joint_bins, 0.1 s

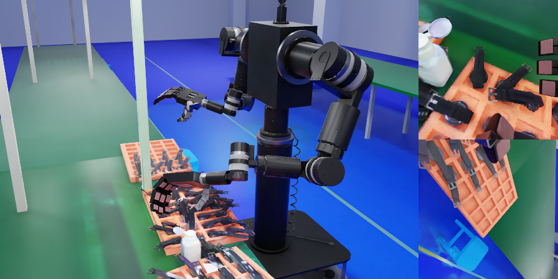R joints 95 -78 -133 -109 -90 86 63, 351 -469 269, 92 2 -38, 2 -100 0, 117, tips -37 84 167, 68 210 227, 65 238 202, 65 257 170. L joints 60 76 112 74 103 43 92, 538 256 107, -18 -48 -86, -98 14 13, 86, tips -29 -95 161, 2 -183 188, -7 -210 167, -7 -226 136. Camera 940 1680 945, -32 -88 -34, -94 34 0

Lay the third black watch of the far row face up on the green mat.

128 128 128 128 128 128 128 255 128 128 128 128 128 128 128 128 128 128 128 128 125 126 130 123 116 132 141 180 128 128 128 128 128 128 128 128 128 128 128 128
